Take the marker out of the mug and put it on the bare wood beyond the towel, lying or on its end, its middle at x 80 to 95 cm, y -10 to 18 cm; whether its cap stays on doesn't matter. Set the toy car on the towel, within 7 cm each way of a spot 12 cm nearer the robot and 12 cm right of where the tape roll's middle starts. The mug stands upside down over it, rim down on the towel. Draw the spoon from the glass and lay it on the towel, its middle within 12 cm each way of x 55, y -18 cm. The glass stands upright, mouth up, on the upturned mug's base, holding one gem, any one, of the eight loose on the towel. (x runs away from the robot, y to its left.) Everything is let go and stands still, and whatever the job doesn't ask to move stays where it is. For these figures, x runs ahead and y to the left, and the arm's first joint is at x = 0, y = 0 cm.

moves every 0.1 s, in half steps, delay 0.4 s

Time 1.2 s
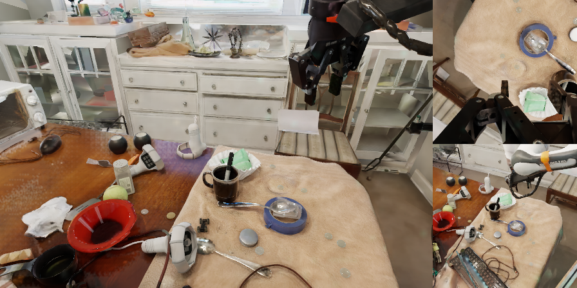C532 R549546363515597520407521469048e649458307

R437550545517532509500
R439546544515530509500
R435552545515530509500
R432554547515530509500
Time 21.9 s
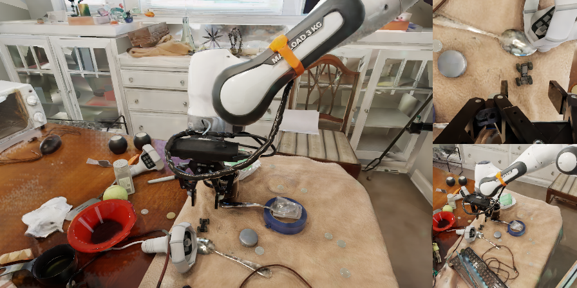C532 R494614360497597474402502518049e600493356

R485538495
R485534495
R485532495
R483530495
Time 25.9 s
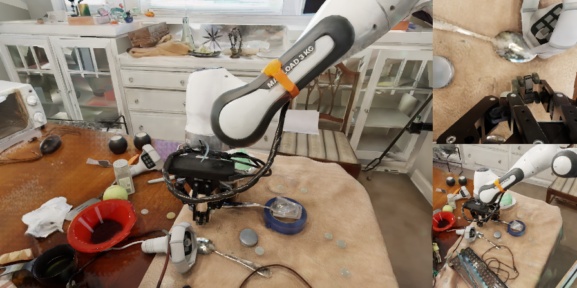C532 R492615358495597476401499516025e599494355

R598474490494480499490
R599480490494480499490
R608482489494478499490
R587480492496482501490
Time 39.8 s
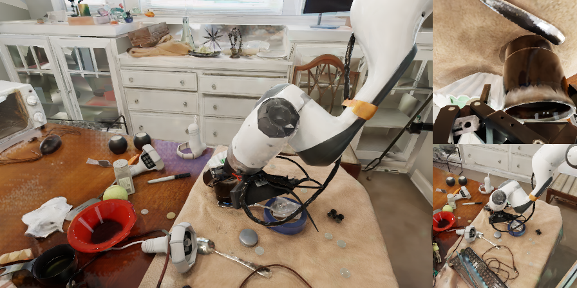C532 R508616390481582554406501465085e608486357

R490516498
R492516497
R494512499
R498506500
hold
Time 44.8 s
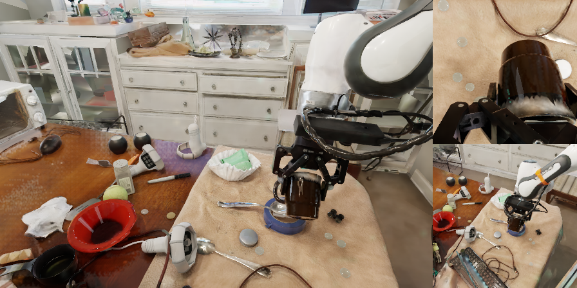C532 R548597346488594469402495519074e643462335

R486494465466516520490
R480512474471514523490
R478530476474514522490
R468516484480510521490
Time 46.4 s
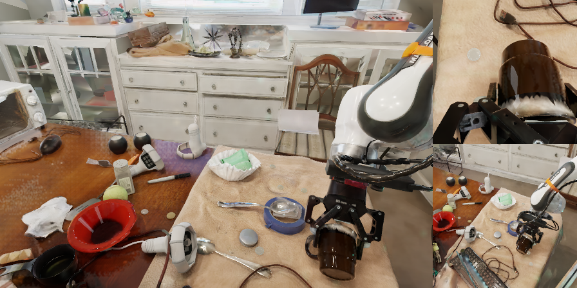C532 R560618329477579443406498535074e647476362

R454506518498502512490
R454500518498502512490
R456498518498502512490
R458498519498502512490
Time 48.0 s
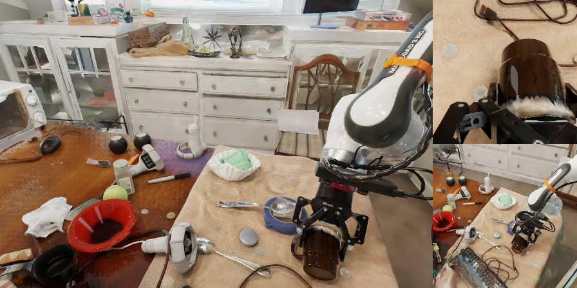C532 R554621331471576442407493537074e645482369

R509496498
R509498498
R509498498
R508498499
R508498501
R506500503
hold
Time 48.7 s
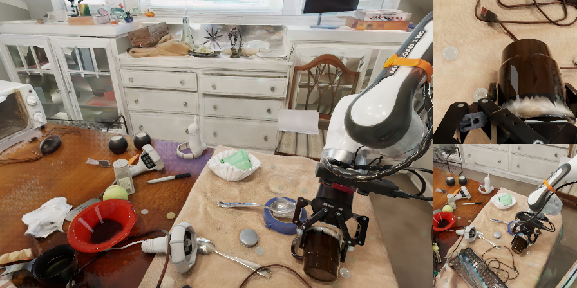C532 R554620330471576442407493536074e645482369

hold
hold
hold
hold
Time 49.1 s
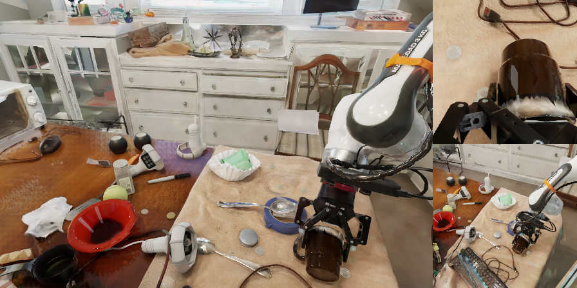C532 R555620331472576442407493536074e646481368

R496500499500500500514
R496500499500500500511
R496500499500500500511
R498500500500500500507
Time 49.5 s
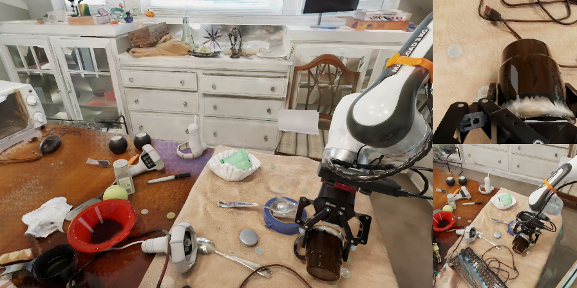C532 R555620331472576442407493536074e645481368

hold
hold
hold
hold
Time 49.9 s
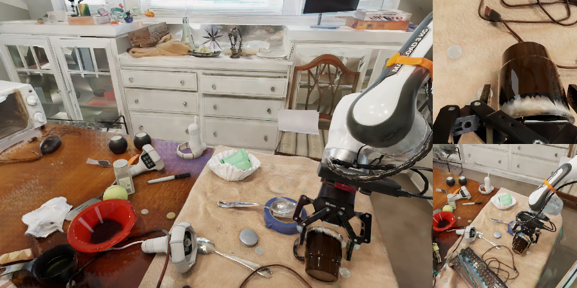C532 R555620331472576442407493536084e645481368

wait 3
R498470491509502496500
R497438483518502493500
R501440484533502488500
R516462491546502480500
R528494501556504474500
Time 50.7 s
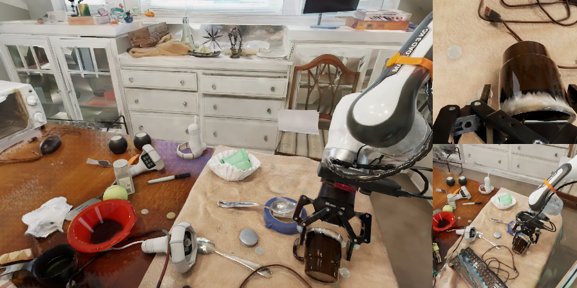C532 R554619330472576442407493536084e646479366

R528508511562506473500
R525514519564506473500
R522514526566506475500
R519514532565506477500
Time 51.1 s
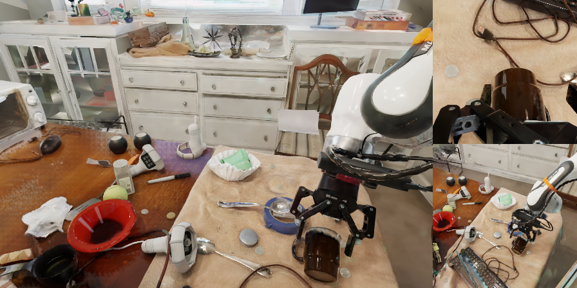C532 R551610326475584453407493536084e644470352

R514514533563506477500
R507510528561506481500
R496500520555506486500
R487492514553506487500
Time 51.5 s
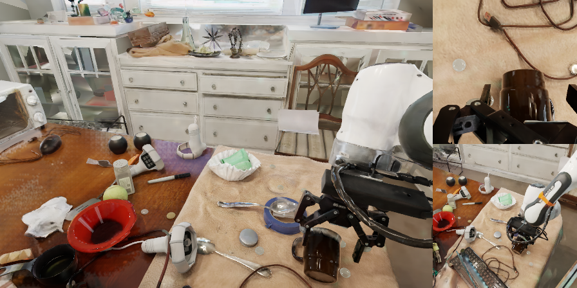C532 R554610325487597479406495535084e637462330

R473484511553506489500
R464480510552504491500
R460482507553502489500
R457484502553502489500
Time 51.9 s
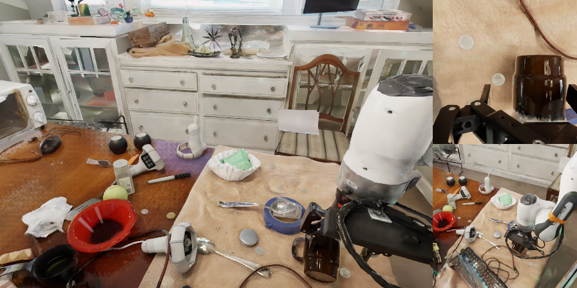C532 R559614327501600509406498535084e632461318

R458486498553500489500
R456490496553498489500
R456492494551498487500
R458492494551498487500
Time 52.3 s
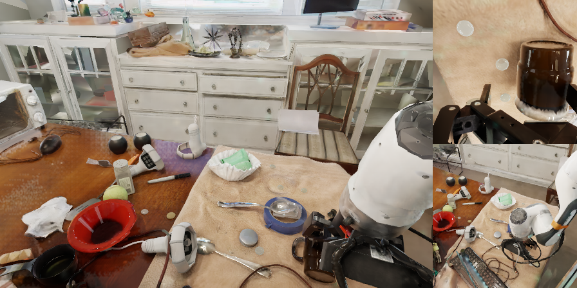C532 R560613329512593535407497538084e627462311

R459494490549498487500
R462498487534500492500
R462502483517500497500e473538428
R466502484e487522461
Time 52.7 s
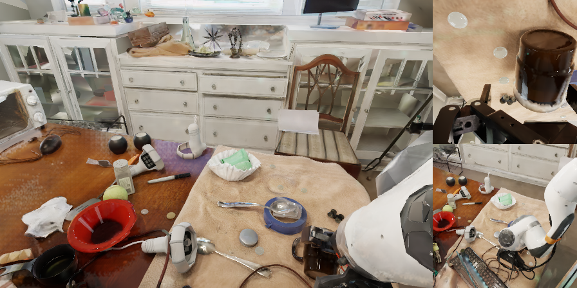C532 R560611330520578560407495537084e620466297

R470496486
R472492487493500503500
R475490483491500502500
R479492484492500501500
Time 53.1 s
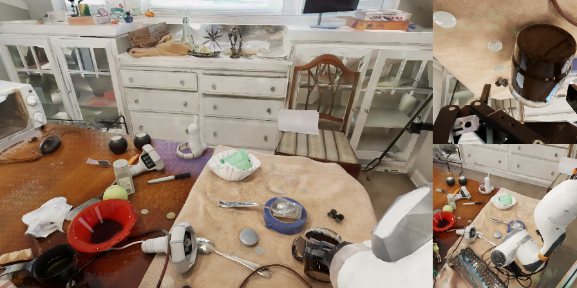C532 R558612330523565572407493536084e615472284

R488494486492498499500
R496496491494498499500
R503498494
R505500497
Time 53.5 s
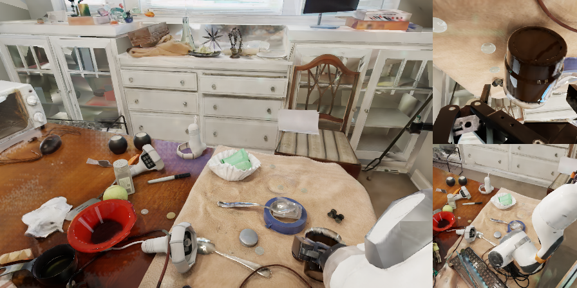C532 R555612329523566572407492537084e614473282

R507500497
R506502499
R506502499
R506502501
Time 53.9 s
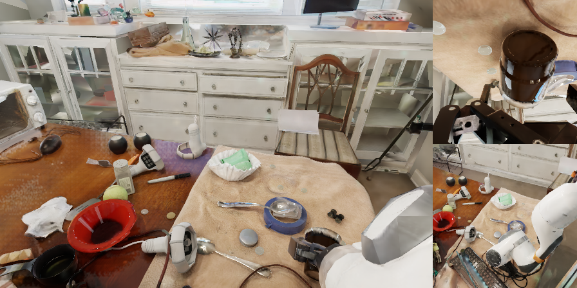C532 R554611328522567571407493536084e614473283

R506502501
hold
hold
hold
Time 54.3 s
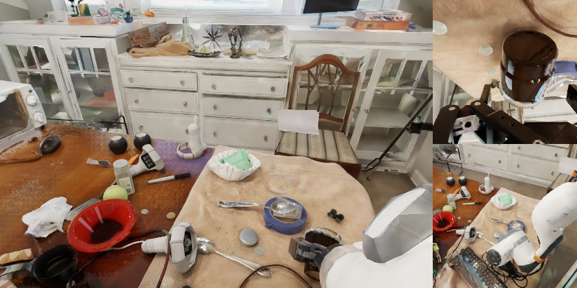C532 R554611328522568570407493536084e614472283

hold
hold
R497516516502496500500
R499528528502492500500
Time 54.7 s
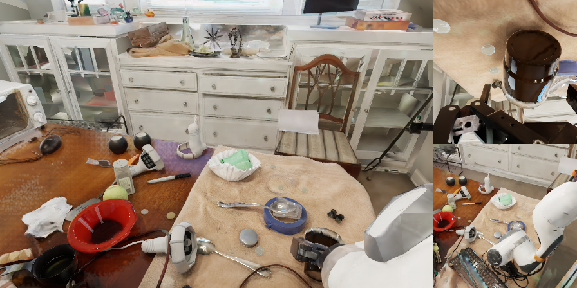C532 R555611328523568570407494536084e614472283

R497536538502490500500
R495530536504492499500
R493528535504494499500e483528462
R492526533504494499500e483530458
R492526531504494501500
R495526526506496499500
R496524522
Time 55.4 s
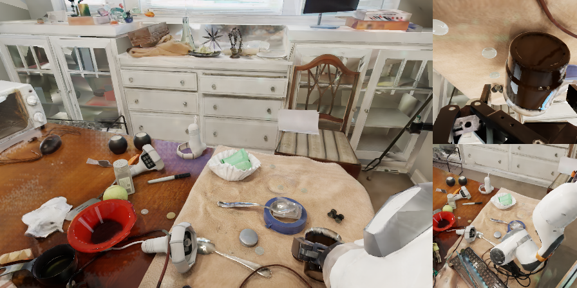C532 R557615331521569570406494535084e613473282

R496522520
R496522520
R496522520e489530459
R495518515e493526462
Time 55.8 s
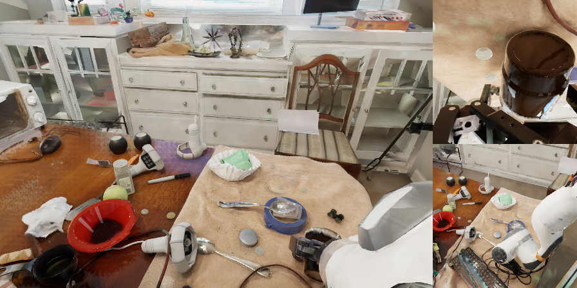C532 R557617335520568570406494533084e612475280

R494514513
R492510509
R493508507
R493508507
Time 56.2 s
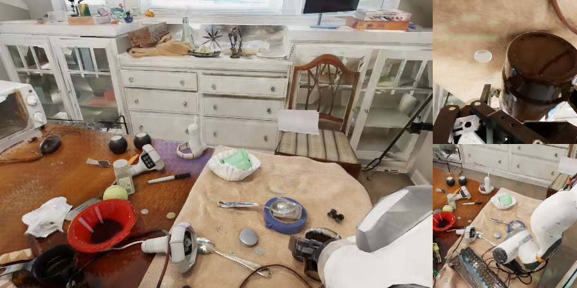C532 R557619336521568570406494534084e611477278

R493506507
R493504505
R493502503
R494500501
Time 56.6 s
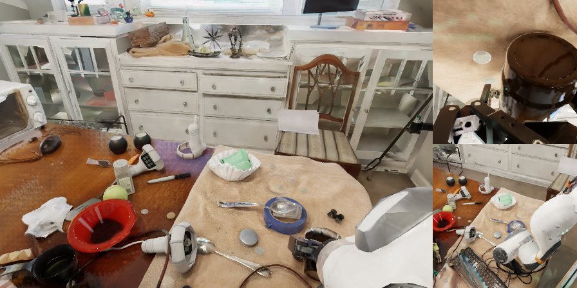C532 R557620337520568571406494533084e611478276

R494498499
R496498499
hold
hold
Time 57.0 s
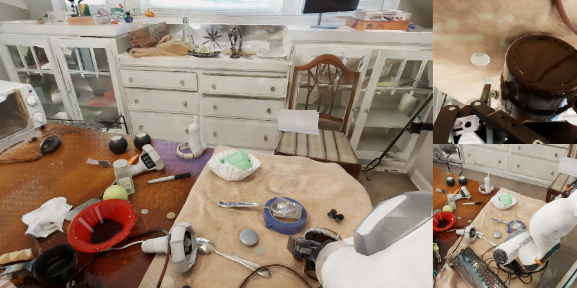C532 R557620338520567572406493532084e610479274

hold
hold
hold
hold
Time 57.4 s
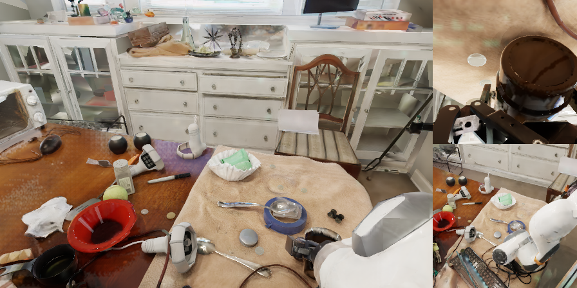C532 R556620337520567572406493532084e610480274

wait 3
R502500498498500500460
R502500498498500500460
R502500500498500500460
R502500498498500500460
R502500498498500500460
R502500498498500500460
R502500498
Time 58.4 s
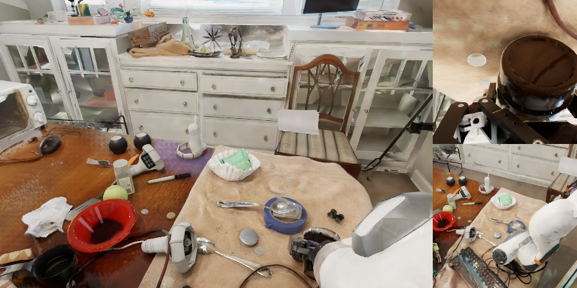C532 R556620337520567572405493532073e610480274

R502500498
R502500498
hold
R503482496483498505490
R503466496466496508490
R503450496453496512490
R505438497445494512490
R512442492439492513490
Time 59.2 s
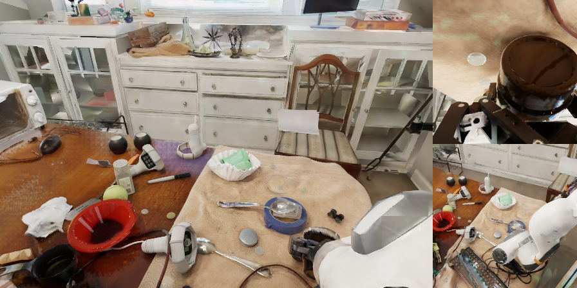C532 R556620337520568571405494532073e611477277

R517448487437492513490
R521460488435492512490
R521466488434490514490
R520472493436490515490e630496721
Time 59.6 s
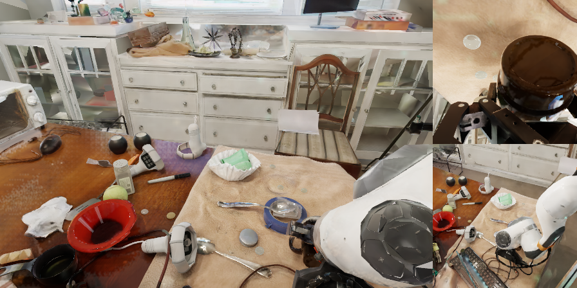C532 R555613340515582556405496532073e618469293

R521476498438490517490e634516708
R520482500438492517490
R522488502438492517490
R523492508440492515490
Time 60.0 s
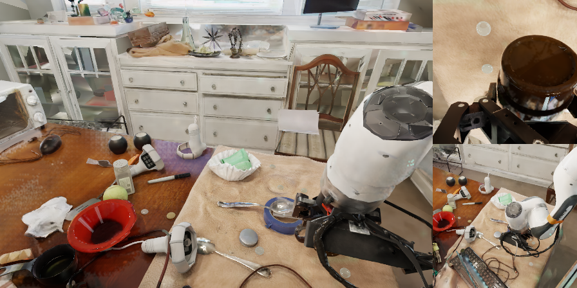C532 R558607341510595530405501530073e633462320

R524496513440492515490
R528498515441492513490
R528500515441492513490
R525498521441492513490
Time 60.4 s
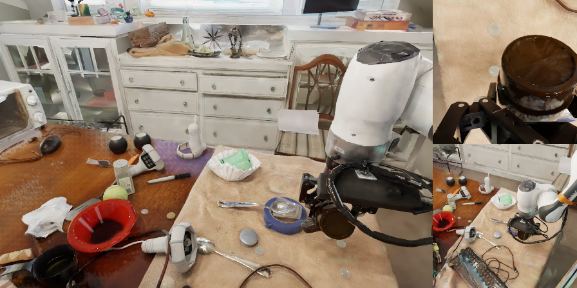C532 R561606344502600500403502526073e651466345

R522496526441494513490
R519494530441494511490
R519494532441494511490
R518496534443494512490
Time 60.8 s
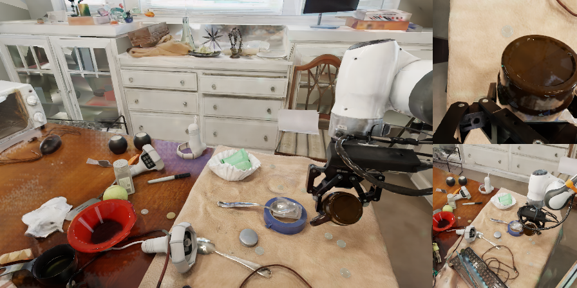C532 R567607348496596472402503521073e667478361

R520496536443494512490
R521502539443494510490
R523506539444496508490
R513506531458496505490
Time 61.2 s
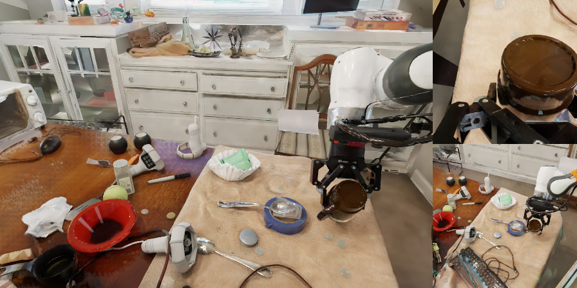C532 R572607353492583445401502517073e680493371

R504514521471498501490e484550532
R499518514482496499490e473530527
R502520511487496495490
R506520513491494492490
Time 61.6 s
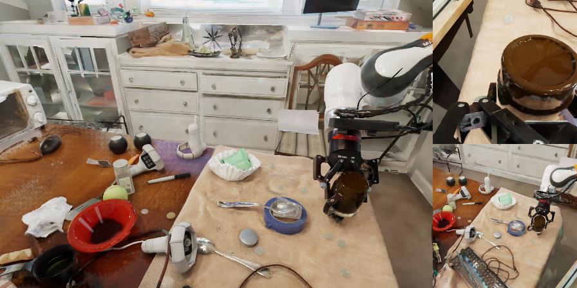C532 R577608358488565425401499515073e686507378

R507518516494496491490
R507518516494496491490
R509516516494496491490
R509516516493496493490
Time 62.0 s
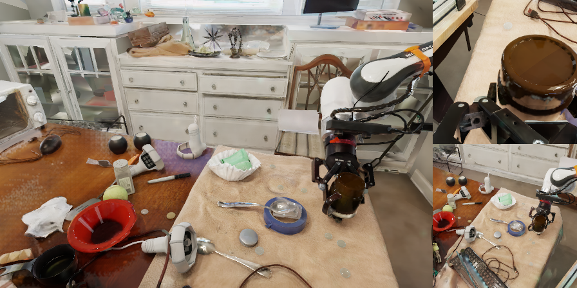C532 R576611358486557419401496514073e687516381

R510512514496498491490
R508508512498498491490
R508502510498498491490
R508500510500498490490
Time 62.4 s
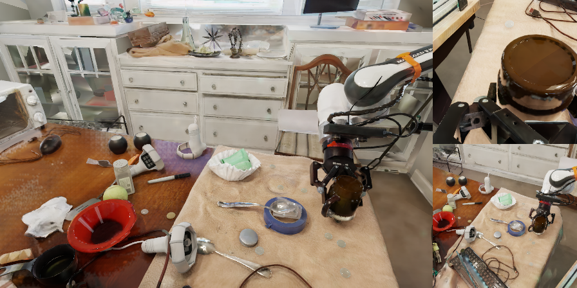C532 R577614359487554417401496513073e685519382

R508498510500498490490
R508498510502498490490
R508500510502498490490
R509502508504498491490
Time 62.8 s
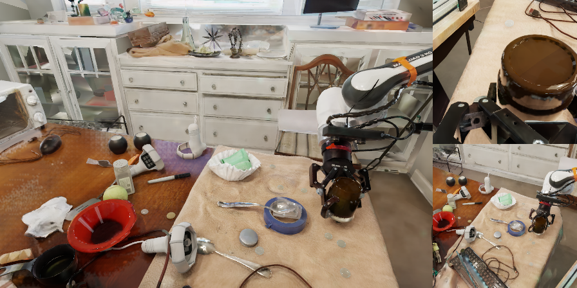C532 R577615359486552416401496514073e685521383

R509502506504498491490
R508500503503498492490
R506500501
R504500499
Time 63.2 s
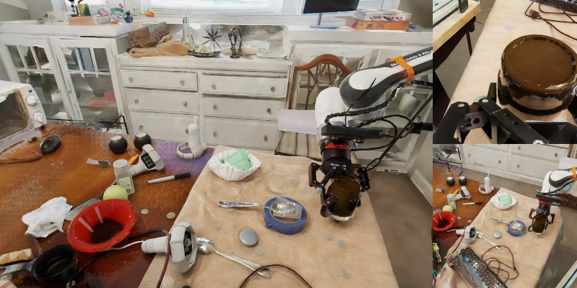C532 R577615360487552415401497513073e684520384

hold
hold
R501500496
R499500496
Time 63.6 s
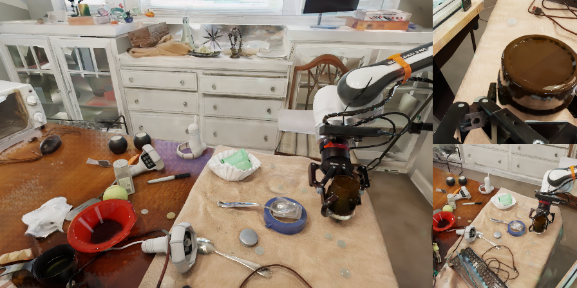C532 R577615361490554416401501512073e682518384

R499500496
R499498496
R499498496
R499498496
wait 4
R495506503504502501490
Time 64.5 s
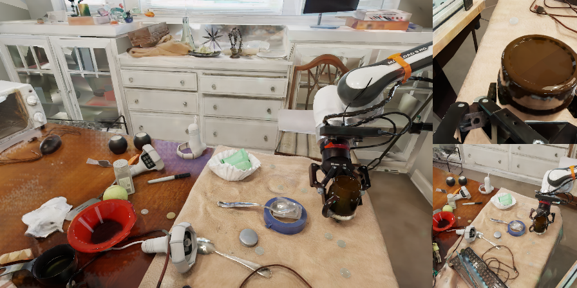C532 R578615360491553416401501512073e682517384

R493512507506502501490
R493522507508502501490
R493530507508500499490
R495536505508500499490
R495534503508500499490
R493534503506498499490
R493534503506498499490
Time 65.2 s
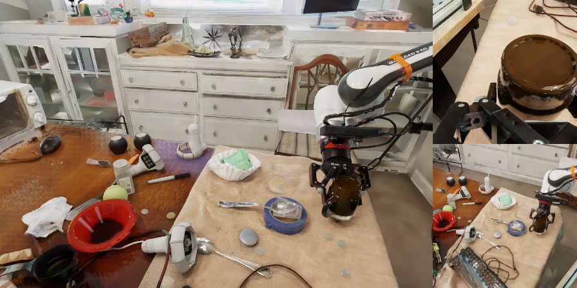C532 R578616361490554416401501513073e682517384

R493536505506498499490
R493540507506498501490
R492536509506498501490
R492530509506498501490
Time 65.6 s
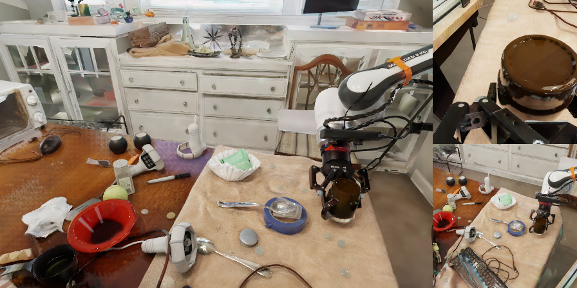C532 R578618360489554417401501513073e682518384

R492524511508496501490
R492520513508496501490
R494520513508496501490
R494520513508496501490
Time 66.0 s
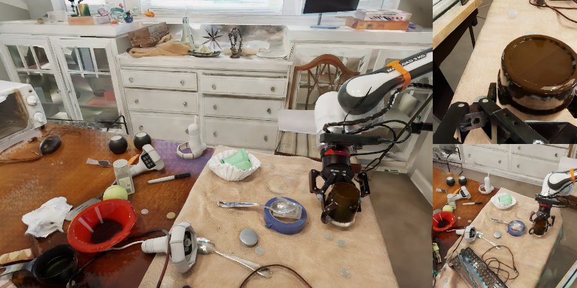C532 R578620360489554416401501514073e682519384

R494516511506496501490
R495512507
R497506504
hold
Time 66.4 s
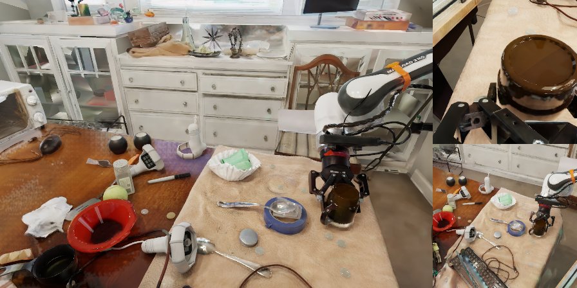C532 R578622360489555417401501513073e681520385

hold
hold
hold
R502500500500502500514
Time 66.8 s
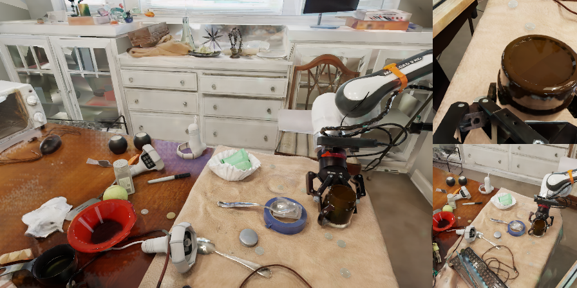C532 R577623361490557418401500512073e680520385

R502500500500502500512
R502500500500502500512
R502500500500502500507
hold
hold
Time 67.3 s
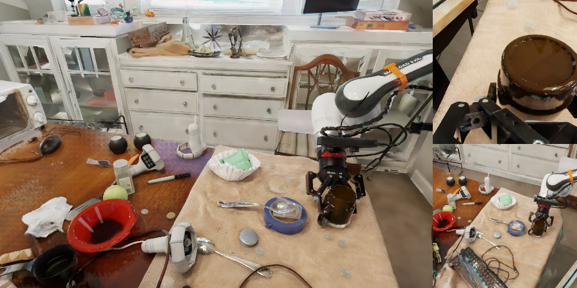C532 R577623361490557418401500512078e680520385

hold
hold
hold
hold
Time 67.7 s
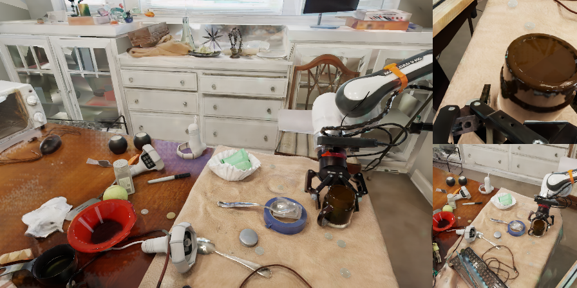C532 R577623362490557418401500513085e681520385

hold
R503472527
R508446556
R505412574506488503500
R504386580513478508500
R495386560518466511500
R491394537524458513500e456410484
R491412517526454511500e448408484
R488424508530452512500
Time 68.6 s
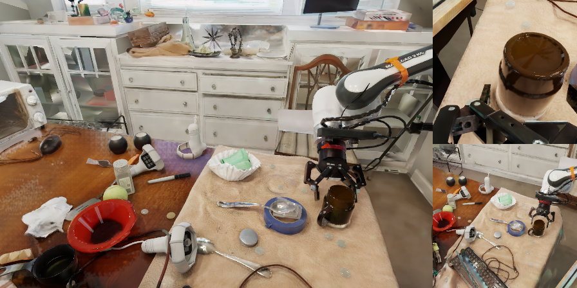C532 R577616369490558420401497511085e681518384

R487434504531452510500
R487442504533450510500
R485450505535450510500
R483454505535452510500
